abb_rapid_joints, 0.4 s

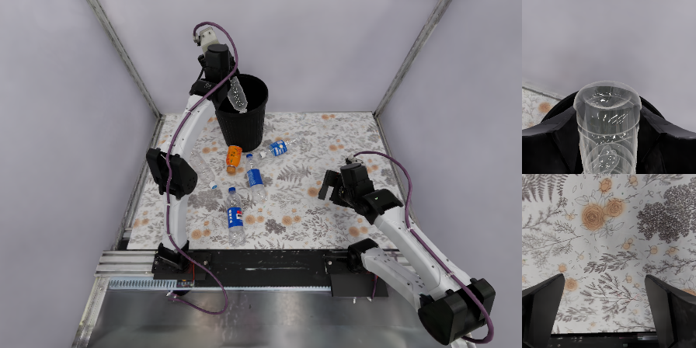R joints 20 49 37 -41 9 33, 214 -234 130, 62 5 -78, -20 -96 -22, 88. L joints -21 126 135 -20 -30 -23, 613 158 369, 97 17 -16, 21 -93 29, 52. Camera -123 11 855, 51 1 -86, 0 -100 -1
T_ROB_R: MoveAbsJ [20.4,49.1,37.5,-40.9,9.1,33.4], vmax, fine, tool0;
T_ROB_R: g_MoveTo 87.6;
T_ROB_L: MoveAbsJ [-20.7,126.3,135.4,-20.2,-30.1,-22.7], vmax, fine, tool0;
T_ROB_L: g_MoveTo 51.9;

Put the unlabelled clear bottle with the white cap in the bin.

T_ROB_L: MoveAbsJ [-23.6,136.3,135.3,-17.1,-32.4,-11.0], vmax, fine, tool0;
T_ROB_L: g_MoveTo 45.4;
